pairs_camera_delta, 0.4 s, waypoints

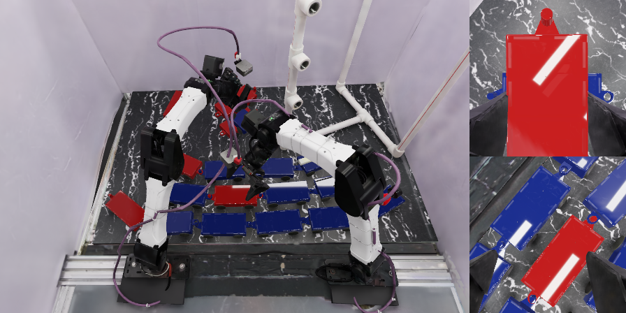R 10 88 860, -64 74 22, -60 -65 46, 91. L 16 -211 1049, 64 -13 76, 63 66 -41, 71. Camera 939, -5 -53 -84

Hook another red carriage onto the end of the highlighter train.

R: position x=+0 y=+0 z=+0 grip=+1 | L: position x=-132 y=+2 z=-30 rotation rx=+0.0 ry=-13.6 rz=-25.6 grip=-12
